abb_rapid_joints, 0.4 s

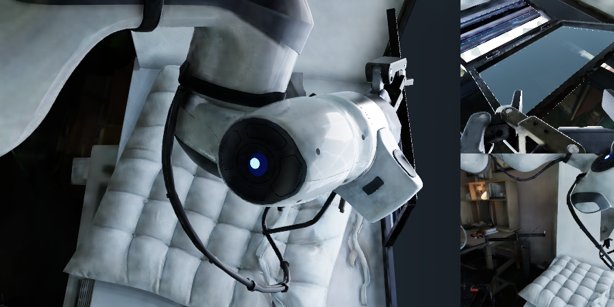R joints 6 34 -12 -89 67 159 -19, 847 -50 322, 73 22 -64, 37 67 65, 88. Camera 489 -296 920, 21 43 -88, 90 -43 0
MoveAbsJ [6.1,33.8,-11.8,-88.7,67.5,159.4,-19.0], vmax, fine, tool0;
g_MoveTo 87.6;

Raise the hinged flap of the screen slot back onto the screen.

MoveAbsJ [7.1,40.0,-14.6,-80.5,63.3,158.5,-13.0], vmax, fine, tool0;
